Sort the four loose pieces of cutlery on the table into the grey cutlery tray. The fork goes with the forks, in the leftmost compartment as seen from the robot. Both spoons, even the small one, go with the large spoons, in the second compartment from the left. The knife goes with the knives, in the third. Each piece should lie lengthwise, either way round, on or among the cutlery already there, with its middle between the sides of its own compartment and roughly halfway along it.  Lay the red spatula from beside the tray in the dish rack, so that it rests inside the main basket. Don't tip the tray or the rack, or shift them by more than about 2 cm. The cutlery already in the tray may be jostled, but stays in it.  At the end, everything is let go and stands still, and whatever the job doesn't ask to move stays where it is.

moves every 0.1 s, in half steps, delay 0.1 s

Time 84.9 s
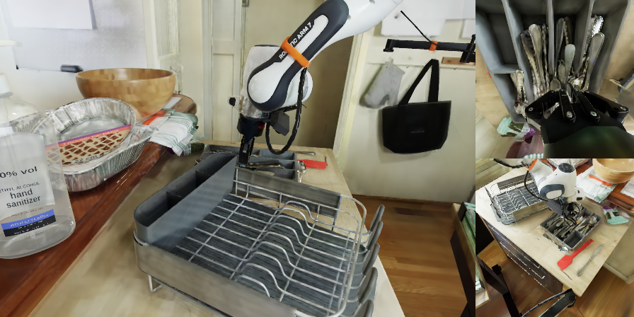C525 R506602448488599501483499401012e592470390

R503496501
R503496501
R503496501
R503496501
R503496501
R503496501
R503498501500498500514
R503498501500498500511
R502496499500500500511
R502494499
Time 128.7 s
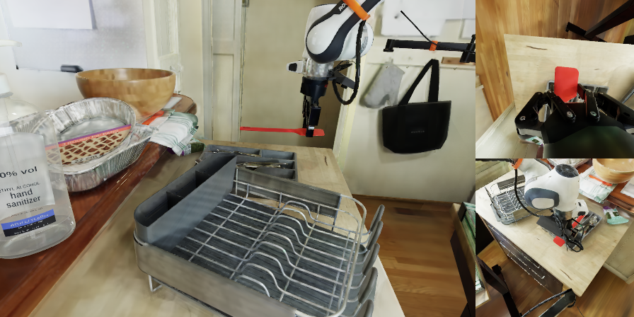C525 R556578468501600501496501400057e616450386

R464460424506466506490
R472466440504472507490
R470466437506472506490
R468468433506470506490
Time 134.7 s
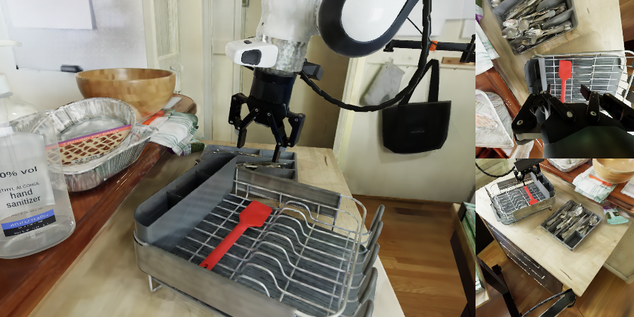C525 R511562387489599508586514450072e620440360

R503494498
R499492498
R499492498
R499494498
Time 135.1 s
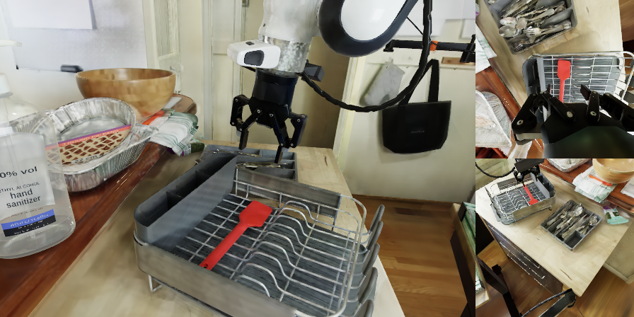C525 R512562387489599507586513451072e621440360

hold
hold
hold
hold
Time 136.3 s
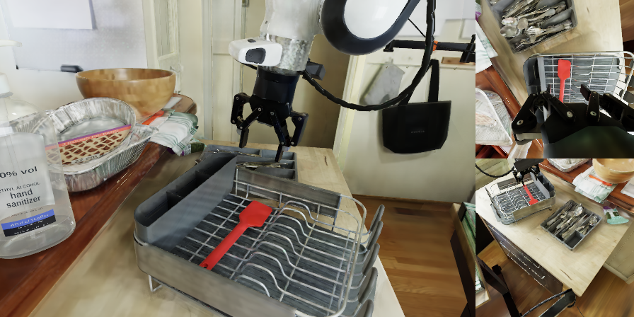C525 R512561387488599507586514452072e621440360

hold
hold
hold
hold
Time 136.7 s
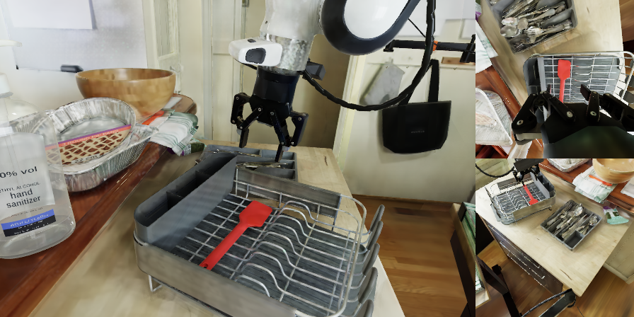C525 R512561387488599507586514452072e621440360

hold
hold
hold
hold
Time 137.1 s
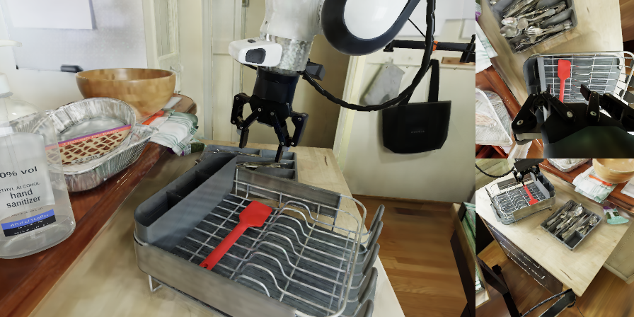C525 R512561387488599507586514452072e621440360

done
